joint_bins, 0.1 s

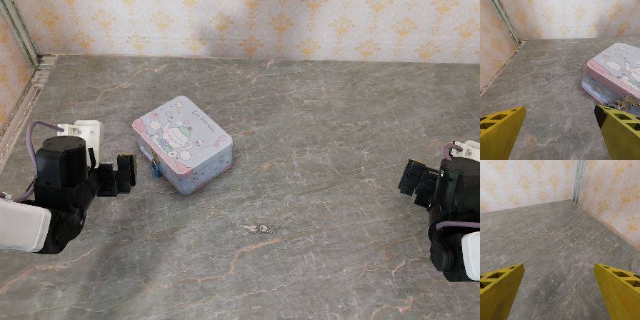R joints 4 90 22 42 22 11, 376 -342 74, 85 -32 -41, -35 -94 -1, 93. L joints -5 87 23 35 -13 -4, 378 291 73, 87 11 -48, 10 -99 -6, 93. Camera -98 -19 697, 62 6 -78, 7 -100 -2

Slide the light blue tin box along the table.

128 128 128 128 128 128 255 131 125 123 131 142 136 211
